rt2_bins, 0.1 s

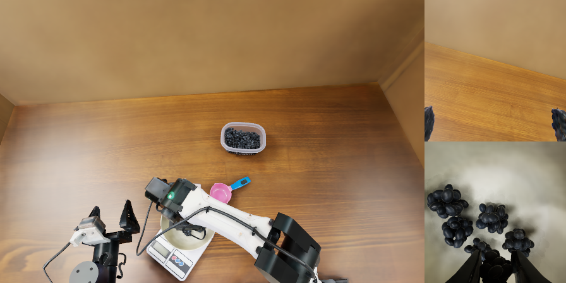R 212 54 92, -3 -3 -100, -7 -100 3, 20. L 246 259 195, 100 3 -8, 5 -97 25, 88. Camera 71 -4 865, 47 -2 -88, -7 -100 -1

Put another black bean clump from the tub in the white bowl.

0 128 126 128 126 130 128 201 128 128 128 128 128 128 0
